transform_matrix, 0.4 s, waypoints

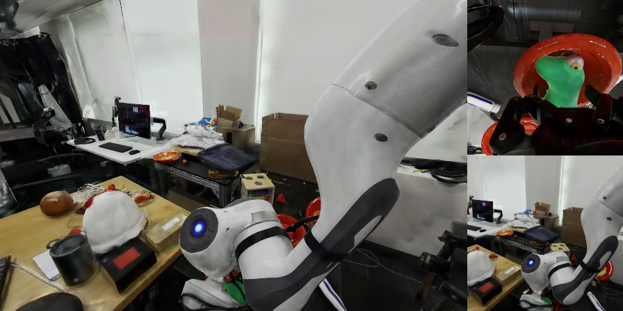R 568 287 51, 14 -40 -91, 93 38 -2, 85. Camera 323 524 565, 70 -62 -36, -66 -75 1
matrix: -0.351 0.925 0.143 0.568 0.835 0.378 -0.400 0.287 -0.424 -0.021 -0.905 0.051; gripper: 0.085

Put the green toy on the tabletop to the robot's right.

matrix: -0.349 0.924 0.155 0.573 0.844 0.382 -0.378 0.287 -0.408 -0.001 -0.913 0.036; gripper: 0.078
